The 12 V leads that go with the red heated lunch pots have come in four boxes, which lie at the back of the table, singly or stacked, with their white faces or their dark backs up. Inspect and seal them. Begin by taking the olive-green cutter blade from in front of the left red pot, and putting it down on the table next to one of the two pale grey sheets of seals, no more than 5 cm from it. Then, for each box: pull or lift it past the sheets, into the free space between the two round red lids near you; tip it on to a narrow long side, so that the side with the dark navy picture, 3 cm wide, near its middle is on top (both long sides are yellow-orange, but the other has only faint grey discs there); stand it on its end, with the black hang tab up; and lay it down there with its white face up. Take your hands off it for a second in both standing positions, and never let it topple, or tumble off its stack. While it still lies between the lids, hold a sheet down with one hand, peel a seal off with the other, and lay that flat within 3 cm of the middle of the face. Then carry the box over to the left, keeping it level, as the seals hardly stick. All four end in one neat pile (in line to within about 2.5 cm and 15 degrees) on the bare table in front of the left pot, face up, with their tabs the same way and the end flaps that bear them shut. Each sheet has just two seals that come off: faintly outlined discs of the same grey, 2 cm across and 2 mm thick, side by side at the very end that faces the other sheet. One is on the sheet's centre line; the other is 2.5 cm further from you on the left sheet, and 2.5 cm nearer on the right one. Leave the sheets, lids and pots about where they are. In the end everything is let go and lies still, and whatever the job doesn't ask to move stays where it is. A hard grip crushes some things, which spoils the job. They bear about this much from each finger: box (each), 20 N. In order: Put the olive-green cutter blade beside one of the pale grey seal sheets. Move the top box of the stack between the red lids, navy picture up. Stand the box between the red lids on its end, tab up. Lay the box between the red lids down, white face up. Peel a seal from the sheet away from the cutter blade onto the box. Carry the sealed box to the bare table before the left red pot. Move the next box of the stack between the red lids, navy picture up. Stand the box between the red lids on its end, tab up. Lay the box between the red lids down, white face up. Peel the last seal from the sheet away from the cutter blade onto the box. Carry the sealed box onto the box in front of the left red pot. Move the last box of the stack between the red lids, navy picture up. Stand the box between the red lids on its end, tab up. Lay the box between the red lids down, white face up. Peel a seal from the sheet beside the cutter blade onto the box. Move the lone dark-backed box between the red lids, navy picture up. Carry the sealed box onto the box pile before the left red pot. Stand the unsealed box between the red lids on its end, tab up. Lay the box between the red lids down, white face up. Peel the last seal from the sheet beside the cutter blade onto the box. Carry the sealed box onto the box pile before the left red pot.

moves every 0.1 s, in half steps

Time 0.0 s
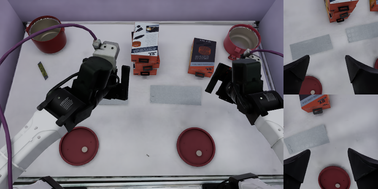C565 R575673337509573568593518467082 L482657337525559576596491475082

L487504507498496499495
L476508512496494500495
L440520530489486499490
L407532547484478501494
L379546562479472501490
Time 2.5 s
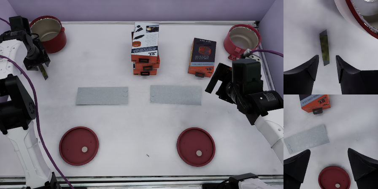C565 R575673337509573568593518467082 L397705379482591538588498548040

L484484505503494504500
L485490504
L487492503
L490496502
L496502498
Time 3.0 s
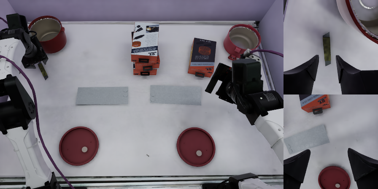C565 R575673337509573568593518467082 L395703380479590538587498550040

L499504497
L503504499
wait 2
L502512496
L503522495
L503534490500498500500
L504544488
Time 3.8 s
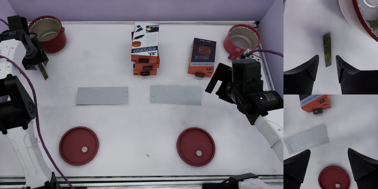C565 R575673337509573568593518467082 L395706379479591537586499551040

L502540492
L500528500
L499520506505498503500
L498522504
L499520502
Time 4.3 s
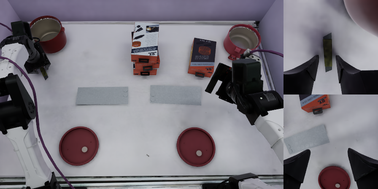C565 R575673337509573568593518467082 L395711379479590537586499552040

L501520498
L502520496500500500494
L503518495500500500494
L504516496500500500488
L504516493498500499488
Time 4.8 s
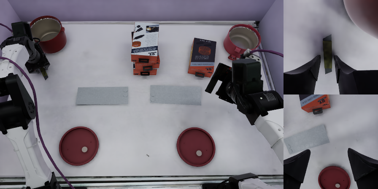C565 R575673337509573568593518467082 L394712379478590538585499552029

L503514495498502499488
L503512495498502499488
L504514493497502501488
L503512490497502501489
L503514490496500500492
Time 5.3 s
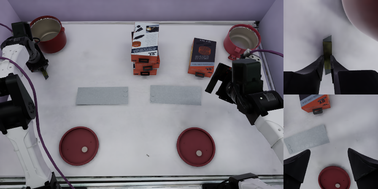C565 R575673337509573568593518467082 L395712380479590539585498552016

L503512490496500500494
L504510488496502500494
L504508488496502500504
L504492488
L503474490
L503462490
L504450488
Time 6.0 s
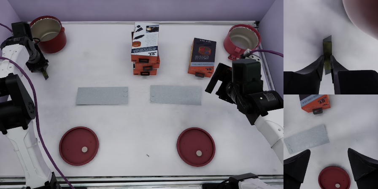C565 R575673337509573568593518467082 L395712379479590537585498552016

L502450492
L500452500
L498454508
L497456510507502504500
L498456513507502504500
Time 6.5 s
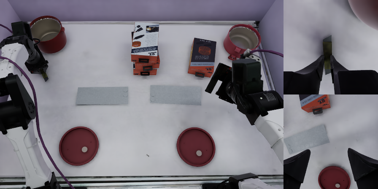C565 R575673337509573568593518467082 L395711377480592534585500552016

L497456514507502504500
L497456514508502502500
L499464511508502502500
L501478503
L501486498
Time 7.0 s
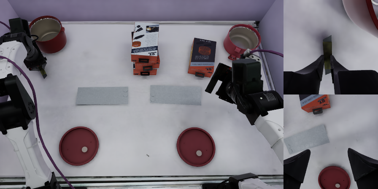C565 R575673337509573568593518467082 L395707379479591536585499552016

L503488499
L501492498
hold
L502506496
L502510496
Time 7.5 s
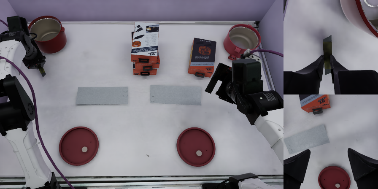C565 R575673337509573568593518467082 L394704379478590538586499552016

L502512496
L502512496
L503510495
L502510496
L503506499
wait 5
L513500497500508500500
